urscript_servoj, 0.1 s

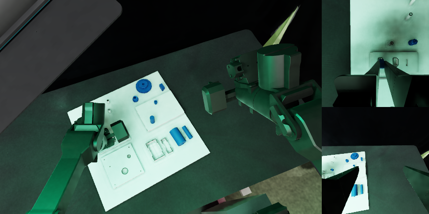R joints -2 70 74 -44 1 -1, 352 -261 286, 77 -3 -64, -3 -100 1, 86. L joints -22 112 79 -39 -9 -27, 408 115 50, 34 4 -94, 11 -99 0, 7. Camera 131 -8 757, 41 -14 -90, -36 -93 -2
servoj([-0.0270, 1.2146, 1.2835, -0.7634, 0.0101, -0.0109]) # right
rq_move(0) # right
servoj([-0.3818, 1.9588, 1.3752, -0.6806, -0.1637, -0.4720]) # left
rq_move(235) # left

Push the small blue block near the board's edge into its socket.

servoj([-0.3801, 1.9596, 1.3581, -0.6598, -0.1575, -0.4820]) # left
rq_move(255) # left
